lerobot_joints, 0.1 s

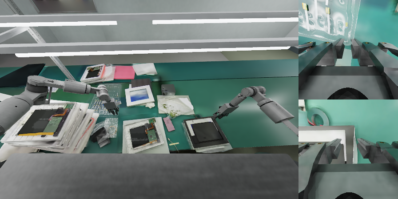R joints 109 -42 -98 -70 57 89 0, 516 -610 88, -1 1 -100, 13 -99 -1, 40. L joints 23 59 16 -74 -81 51 -76, 586 339 49, -1 0 -100, 20 -98 0, 16. Torso joints 15. Base. Camera 106 -1 889, 61 1 -79, 0 -100 -1
{"right_j1.pos": 109.1, "right_j2.pos": -41.9, "right_j3.pos": -97.8, "right_j4.pos": -69.9, "right_j5.pos": 56.8, "right_j6.pos": 88.9, "right_j7.pos": 0.4, "right_grip.pos": 54, "left_j1.pos": 23.1, "left_j2.pos": 58.6, "left_j3.pos": 15.8, "left_j4.pos": -74.4, "left_j5.pos": -81.0, "left_j6.pos": 50.8, "left_j7.pos": -76.3, "left_grip.pos": 22, "t1.pos": 14.9, "forward.pos": 0.0, "left.pos": 0.0, "turn_left.pos": 0.0}

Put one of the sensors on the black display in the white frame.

{"right_j1.pos": 109.1, "right_j2.pos": -41.9, "right_j3.pos": -97.8, "right_j4.pos": -69.9, "right_j5.pos": 56.8, "right_j6.pos": 88.9, "right_j7.pos": 0.4, "right_grip.pos": 57, "left_j1.pos": 23.1, "left_j2.pos": 58.6, "left_j3.pos": 15.9, "left_j4.pos": -75.1, "left_j5.pos": -80.2, "left_j6.pos": 50.8, "left_j7.pos": -77.3, "left_grip.pos": 23, "t1.pos": 14.9, "forward.pos": 0.0, "left.pos": 0.0, "turn_left.pos": 0.0}
